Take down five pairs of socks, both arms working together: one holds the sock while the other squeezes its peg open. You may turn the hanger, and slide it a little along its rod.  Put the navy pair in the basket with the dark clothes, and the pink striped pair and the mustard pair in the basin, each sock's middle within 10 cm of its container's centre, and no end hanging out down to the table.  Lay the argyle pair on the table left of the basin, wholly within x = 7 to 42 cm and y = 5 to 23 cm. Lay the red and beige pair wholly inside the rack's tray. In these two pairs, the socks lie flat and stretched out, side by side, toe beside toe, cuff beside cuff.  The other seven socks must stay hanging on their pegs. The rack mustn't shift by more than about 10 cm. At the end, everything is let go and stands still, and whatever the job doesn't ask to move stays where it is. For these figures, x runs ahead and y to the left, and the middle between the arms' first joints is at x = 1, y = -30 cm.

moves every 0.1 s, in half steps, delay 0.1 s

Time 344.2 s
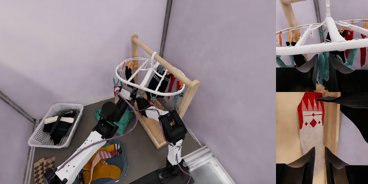C547 R528707406521561576563432537015 L500615366549469581587513453020

R479540571477502519492 L457488530500486500490
R481546566475502518500 L444482540500480500490
R482546560475502518493 L437476547503476499490
R480548552476500516500 L431472556503474497490
R489554532480500511500 L444478551506476496523
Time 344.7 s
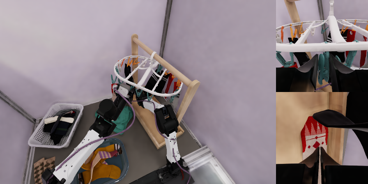C547 R524711419518569570570441541000 L495614369547471583588514455020

R494558515485498509500 L458492543504480495523
R498560504489498506500 L470508535502484496519
R500558506493498506500 L493520527500494500500
R501566507494498504500 L493522497
R502574505494498504500 L482524471
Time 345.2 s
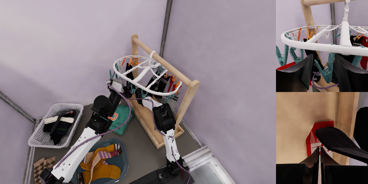C547 R523717421515573566572445544000 L487609373539469587592513464042

R503564508494500504500 L462522450
R502546510 L443492435507502499500
R502532512 L451464451513502495500
R495498502 L442460467516506494500
R489470491 L444476483514510497500
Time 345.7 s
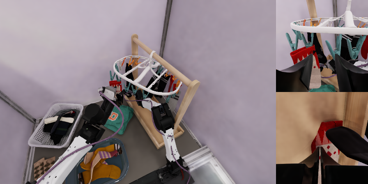C547 R523722421516574565572446544000 L477609362537468587593513465042

R484446482 L440506488506514500500
R474428463504498510514 L436508488504516500500
R464412452515498517509 L436496482507520499500
R453412441521498522508 L438486478510524498500
R461438458518500518500 L461490484507522499500
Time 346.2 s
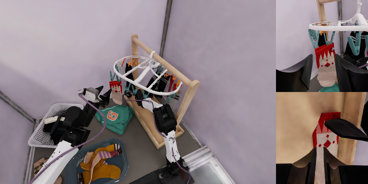C547 R521714414514575565573448544010 L461609360540466585592515463042

R463450465520502519506 L490498492505518498500
R465456464520504519506 L518510499501516498500
R465450449522504520505 L524520504498512499500
R466446466522504520500 L521522507496510498500
R465436470526504522508 L518520508496508498500
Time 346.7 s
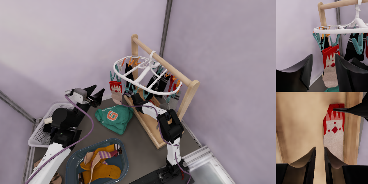C547 R514706402506570571578452541014 L455606358544463582590516459042

R466438468525506523508 L518518508498506499500
R465442453523506523506 L516518509
R467450465520504519500 L511518511
R468444467524504521508 L511516511
R472444464525504523508 L509516510
